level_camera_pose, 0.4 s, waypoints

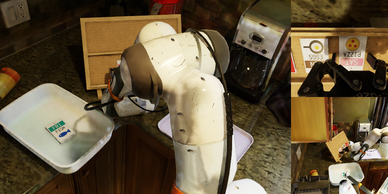R -23 757 962, -18 60 78, -98 0 -22, 75. Camera 837, 5 68 73, 100 -8 0
R494689490482560578402500478075

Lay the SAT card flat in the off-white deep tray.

R494689490482560578402500478074
